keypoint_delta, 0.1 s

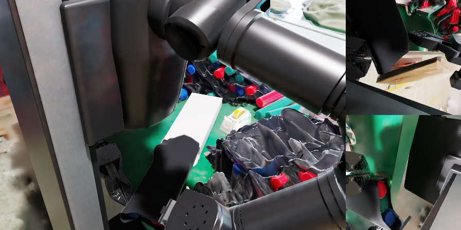R 3 687 538, -10 77 63, -87 -37 32, 0. L -126 698 600, 48 55 -68, -81 -1 -58, 0. Camera 716, 0 57 82, 100 0 0

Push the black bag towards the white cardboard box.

R494499496494499499494499499 L506495495503495499503495499
